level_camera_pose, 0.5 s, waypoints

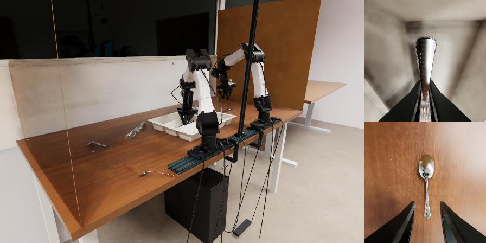R 314 323 1521, 20 96 19, 68 0 -74, 39. L 19 407 1191, -9 99 -10, 73 0 -68, 12. Camera 428, 0 31 95, 100 0 0
R579581630520596519568500426039 L505602548491599490573500432012

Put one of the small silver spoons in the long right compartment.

R578584630520596519568500426040 L505602547490599490573500432025
